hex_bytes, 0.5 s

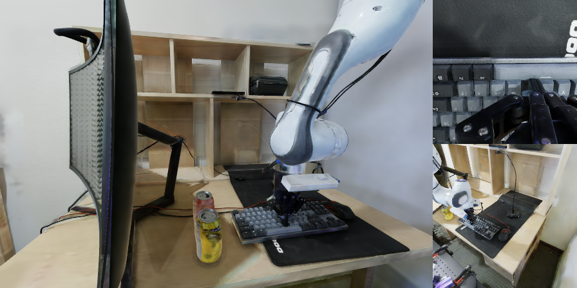R 217 326 461, 1 100 -3, -99 0 -14, 0. Camera 367, 0 16 99, 100 0 0

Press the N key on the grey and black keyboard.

79D60A65F80E801801FF2
